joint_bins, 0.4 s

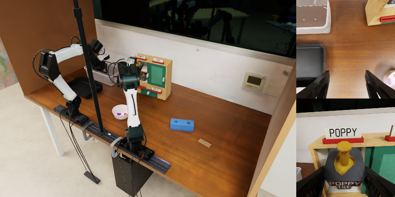R joints 48 110 63 48 42 2, 432 60 260, 99 10 2, 10 -99 -4, 60. L joints 0 68 66 -58 -1 -1, 290 248 232, 50 1 -87, 0 -100 -1, 56. Camera -598 -742 901, 67 47 -57, 57 -82 -1

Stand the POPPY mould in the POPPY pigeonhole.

124 137 136 129 123 129 54 128 128 128 128 128 128 156
